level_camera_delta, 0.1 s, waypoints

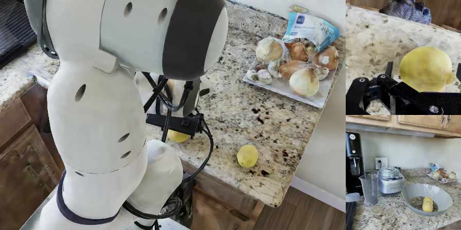R 15 825 584, 0 100 0, -94 0 33, 88. Camera 846, 0 78 62, 100 0 0

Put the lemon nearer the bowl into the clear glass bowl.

R499500501500500500446
